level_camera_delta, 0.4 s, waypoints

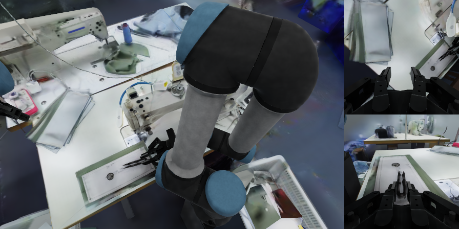R -109 784 280, -92 28 -29, -31 0 95, 18. L -477 519 323, 25 95 16, 94 -20 -28, 38. Camera 810, 0 85 53, 100 0 0

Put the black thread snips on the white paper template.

R497502497499499500482 L500500500500500500499
